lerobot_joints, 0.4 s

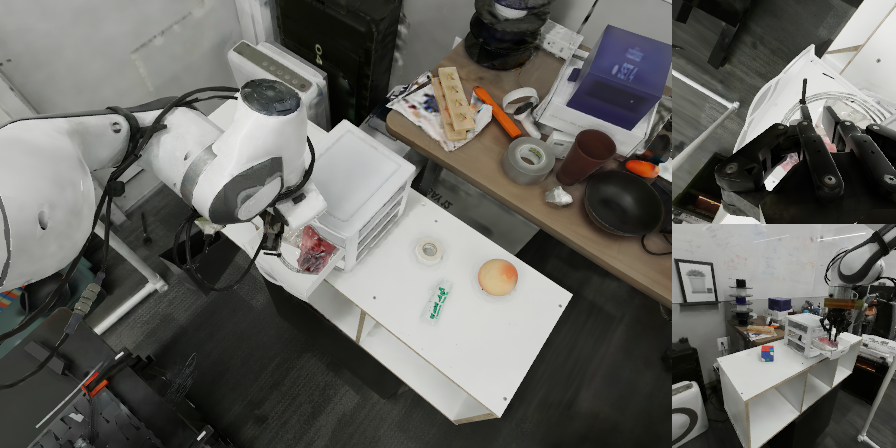R joints -1 13 3 -120 2 128 54, 546 23 430, -11 5 -99, 81 58 -6, 20. Camera 359 -278 1142, 35 29 -89, 64 -76 0
{"j1.pos": -1.2, "j2.pos": 12.8, "j3.pos": 2.5, "j4.pos": -120.5, "j5.pos": 1.9, "j6.pos": 127.8, "j7.pos": 54.4, "grip.pos": 23}

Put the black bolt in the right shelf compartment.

{"j1.pos": -0.9, "j2.pos": 13.5, "j3.pos": 2.5, "j4.pos": -122.0, "j5.pos": 1.9, "j6.pos": 130.1, "j7.pos": 54.5, "grip.pos": 23}
